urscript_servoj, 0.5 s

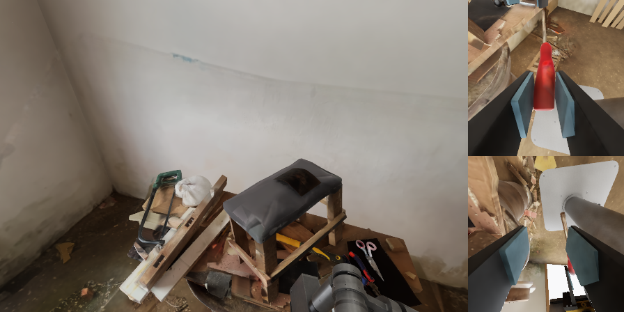R joints 121 -85 26 99 38 -94 -13, 280 -152 83, -4 25 -97, -99 10 6, 41. L joints -73 -100 151 -101 1 59 27, 228 -29 64, 14 -71 -69, -98 -20 1, 21. Torso joints 238. Base. Camera 64 2 793, 82 -1 -57, 0 -100 1
servoj([2.1192, -1.4909, 0.4611, 1.7229, 0.6679, -1.6492, -0.2249]) # right
rq_move(127) # right
servoj([-1.2657, -1.7515, 2.6323, -1.7714, 0.0162, 1.0281, 0.4673]) # left
rq_move(191) # left
set_torso([0.238])
set_base([0.000, 0.000, 0.0000])

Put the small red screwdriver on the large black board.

servoj([2.1072, -1.6409, 0.3429, 1.7459, 0.6143, -1.6916, -0.3221]) # right
rq_move(125) # right
rq_move(240) # left
set_base([0.000, 0.000, -0.0003])
